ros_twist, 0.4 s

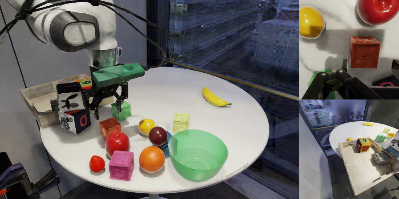R 469 3 91, -1 1 -100, -99 15 1, 74. Camera 185 -490 448, 60 64 -48, 72 -69 0

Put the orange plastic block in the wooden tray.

twist: {linear: {x: 0.008, y: 0.003, z: -0.058}, angular: {x: 0.01, y: -0.01, z: -0.02}}
gripper: {position: 0.074}
